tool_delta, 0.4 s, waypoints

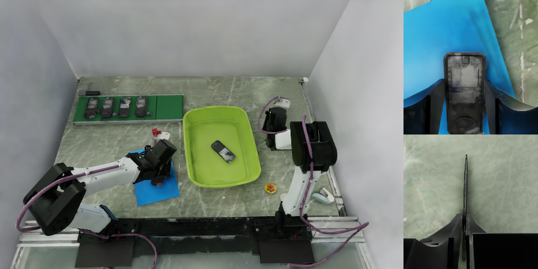R 332 923 653, 21 45 87, 97 0 -23, 5. L -141 903 420, 2 78 63, 100 4 -8, 46. Camera 942, 2 85 53, 100 -2 0

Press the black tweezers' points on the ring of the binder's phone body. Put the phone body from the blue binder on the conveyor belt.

R571500446506488472495 L500499500500500500484
